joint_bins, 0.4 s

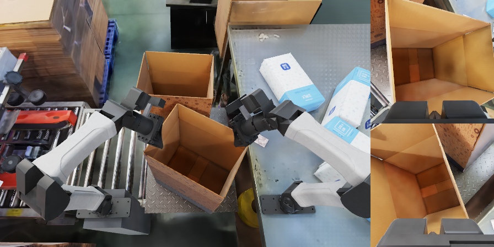R joints 37 77 68 -57 -15 3, 186 -150 480, 15 44 -88, 63 -73 -26, 0. L joints -33 79 68 -55 28 -10, 182 128 485, 5 -59 -81, -50 -71 49, 0. Camera -122 46 1212, 48 -1 -88, -2 -100 0

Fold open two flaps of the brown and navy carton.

141 134 113 132 150 122 0 114 146 122 124 112 134 0
